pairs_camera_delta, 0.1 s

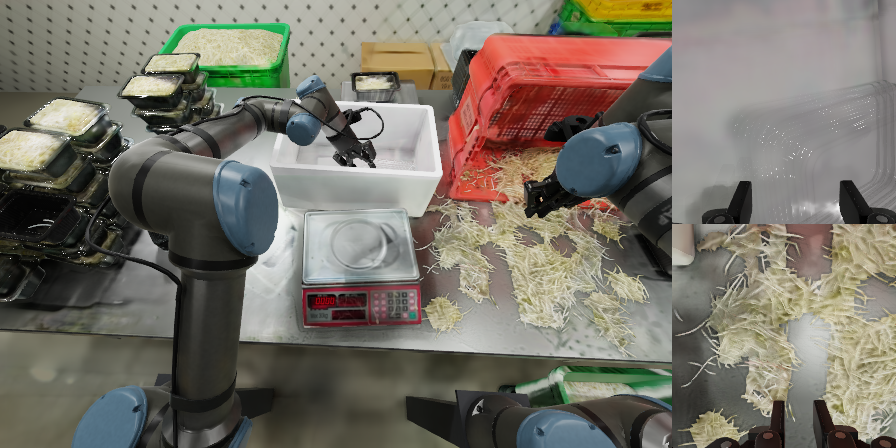R 435 -27 578, 2 52 85, 100 3 -4, 22. L 97 -180 886, 56 57 60, 77 -9 -63, 60. Camera 742, -2 -52 -86

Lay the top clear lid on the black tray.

R: position x=+0 y=+0 z=+0 grip=+1 | L: position x=-5 y=+1 z=+2 rotation rx=-0.2 ry=+0.0 rz=+0.1 grip=-1
